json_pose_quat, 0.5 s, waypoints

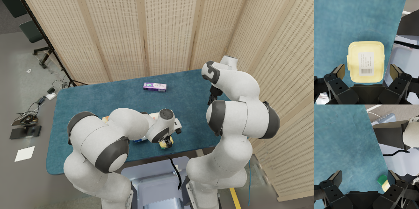R 409 -350 218, -38 26 -89, -83 32 45, 85. L 276 -61 87, 0 0 -100, -96 -29 0, 84. Camera -168 11 1176, 55 -3 -83, -9 -100 -2
{"right": {"position": [0.409, -0.350, 0.218], "rotation": [0.089, 0.539, -0.808, -0.218], "gripper": 0.085}, "left": {"position": [0.276, -0.061, 0.087], "rotation": [0.002, -0.803, 0.596, -0.001], "gripper": 0.084}}

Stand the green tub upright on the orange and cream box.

{"right": {"position": [0.409, -0.351, 0.218], "rotation": [0.089, 0.540, -0.808, -0.218]}, "left": {"position": [0.279, -0.064, 0.039], "rotation": [-0.001, -0.804, 0.594, 0.002]}}
